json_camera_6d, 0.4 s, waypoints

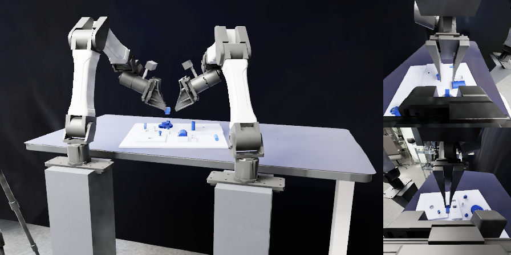R -49 -76 1346, -88 44 18, 8 -23 97, 36. L -108 -76 1351, 91 42 2, -8 22 -97, 9. Camera 343, 0 -98 -22
{"right": {"position": [-0.049, -0.076, 1.346], "rotation": [-0.472, -0.866, -0.163, 0.084, -0.229, 0.970], "gripper": 0.036}, "left": {"position": [-0.108, -0.076, 1.351], "rotation": [0.418, -0.879, -0.228, -0.079, 0.215, -0.973], "gripper": 0.009}}

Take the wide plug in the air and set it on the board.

{"right": {"position": [-0.079, -0.075, 1.347], "rotation": [-0.466, -0.872, -0.151, 0.082, -0.212, 0.974], "gripper": 0.036}, "left": {"position": [-0.108, -0.076, 1.351], "rotation": [0.418, -0.879, -0.229, -0.079, 0.216, -0.973], "gripper": 0.000}}
